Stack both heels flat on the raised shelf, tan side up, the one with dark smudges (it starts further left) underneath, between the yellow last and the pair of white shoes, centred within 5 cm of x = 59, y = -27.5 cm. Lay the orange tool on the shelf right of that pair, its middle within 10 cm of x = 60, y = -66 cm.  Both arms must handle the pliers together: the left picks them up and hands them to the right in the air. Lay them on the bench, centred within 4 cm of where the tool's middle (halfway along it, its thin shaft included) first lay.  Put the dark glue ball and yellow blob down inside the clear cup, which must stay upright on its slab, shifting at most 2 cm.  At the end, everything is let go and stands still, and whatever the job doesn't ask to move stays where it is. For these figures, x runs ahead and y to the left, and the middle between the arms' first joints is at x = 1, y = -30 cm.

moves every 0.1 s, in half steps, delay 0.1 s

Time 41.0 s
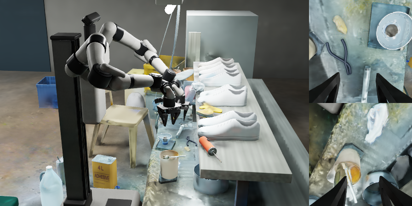C520 R518670650500600499587501549044e446594600 L536693713500600491402502517048e481604774

R501492490 L511602434495460507500
L515574454496476502500
L513554469498486500500
L507528487498494500500
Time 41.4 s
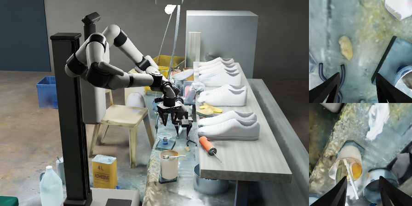C520 R518669648500600499587500549044e445592599 L539711702500599488400499493048e483621760

L508508497
L504500502
L506500501
L504500502
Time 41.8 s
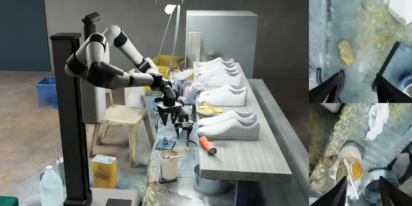C520 R518668648500600499587500549044e445592599 L539713701500599488400499492048e483623758

hold
hold
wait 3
L510510497504500500500
L519522494508502501500
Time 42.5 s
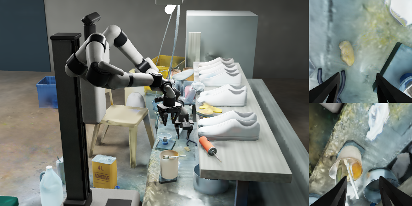C520 R518668648500600499587500549044e445592599 L540713701500599488400499491048e483624757

L519528488510502501500
L514524480510502503500
L508524483510504503500
L505526485510504503500
